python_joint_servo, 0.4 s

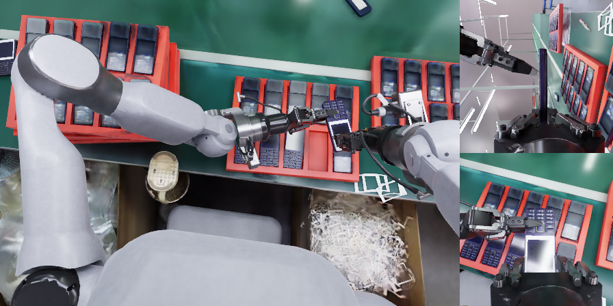R joints -66 -69 13 129 135 -18 -17, 380 -264 219, 35 20 -92, 35 -94 -7, 47. L joints 143 75 -76 -106 -9 14 -41, 440 -239 201, 34 -94 -6, -2 6 -100, 11. Camera 119 -29 942, 25 3 -97, 13 -99 0
right.servo_j([-1.154, -1.205, 0.230, 2.249, 2.361, -0.311, -0.291])
right.gripper.move(0.047)
left.servo_j([2.499, 1.311, -1.325, -1.841, -0.149, 0.247, -0.724])
left.gripper.move(0.011)

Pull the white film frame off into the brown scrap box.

right.servo_j([-1.109, -1.223, 0.228, 2.233, 2.360, -0.358, -0.331])
right.gripper.move(0.041)
left.servo_j([2.499, 1.311, -1.327, -1.841, -0.149, 0.246, -0.726])
left.gripper.move(0.000)
